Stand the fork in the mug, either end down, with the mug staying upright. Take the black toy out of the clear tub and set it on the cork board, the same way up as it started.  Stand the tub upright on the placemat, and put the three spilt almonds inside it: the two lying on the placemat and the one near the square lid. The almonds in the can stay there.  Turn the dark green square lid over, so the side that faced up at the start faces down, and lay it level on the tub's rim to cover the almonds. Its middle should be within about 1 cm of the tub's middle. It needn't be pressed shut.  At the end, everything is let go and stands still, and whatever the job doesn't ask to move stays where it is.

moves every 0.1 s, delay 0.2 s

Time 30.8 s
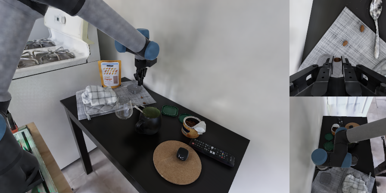C533 R495614456500600499452499412015

R495535507500504500490
R497534504
R500526500
R499519500
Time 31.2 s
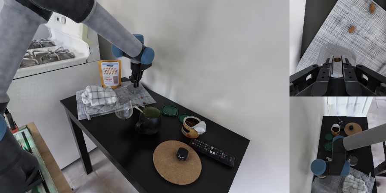C533 R493624459500600500448500414015

R500509500500500500514
R500504500500500500511
R500501499500500500511
hold
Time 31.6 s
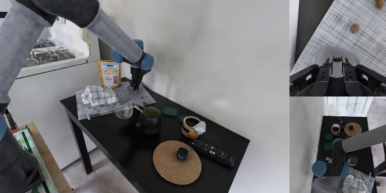C533 R493629460500600500448500414025

hold
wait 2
R500486499
R500472499
R506455488500498500500
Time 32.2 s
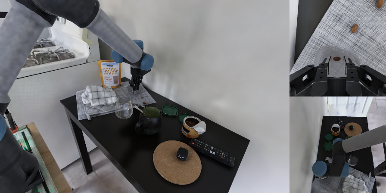C533 R492628459500600499448499414026

R512448477
R522460457501496499500
R527477445501497499500
R529492439501496500500
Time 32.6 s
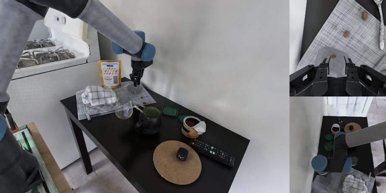C533 R497613449500600499451499413026

R528495442500497500500
R521508457500497500500
R515519469500497499500
R507524486
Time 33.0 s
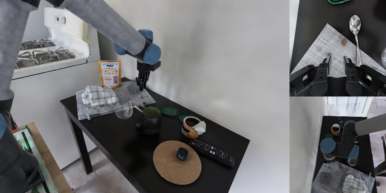C533 R506614430500600499455499411026

R504523493
R502514499
R501507499
hold
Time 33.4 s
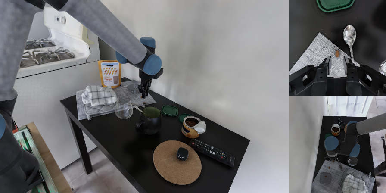C533 R507621427500600500456500410026

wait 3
R499511500
R498521501
R498525501
R498521501
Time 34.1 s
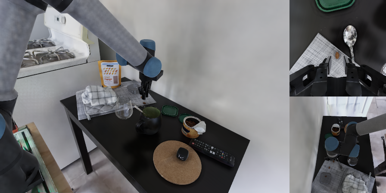C533 R507625427500600500456500410026

R499516501
R499513501
R499507501
R499503501
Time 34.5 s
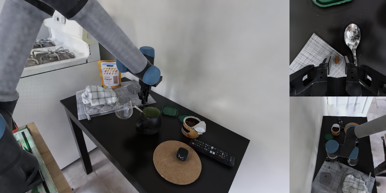C533 R507631427500600500456500410026

R499500501500499500492
R499500501500499500492
R499499501500499500489
R498498501
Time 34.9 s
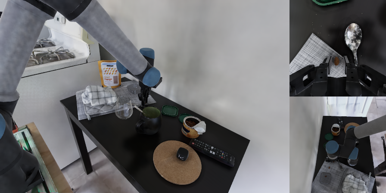C533 R507631427500600499456499410018

R499497501501500500482
R498494500501500500486
R499495501501500500488
R500496500500500500490
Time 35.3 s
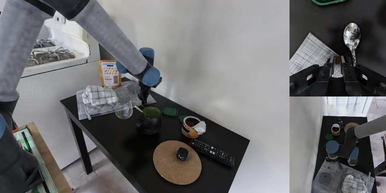C533 R506631427500600500457500410010

R500497500500500500490
R501497501500500500490
R501497501
R501497501
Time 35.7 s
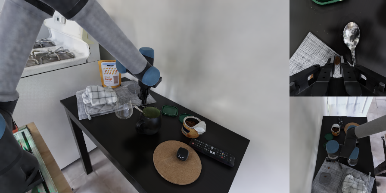C533 R506631427500600500457499410010

R500498501
R500498501
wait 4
R500485502500502500490
R499471503500505500490
R491465520500513500490
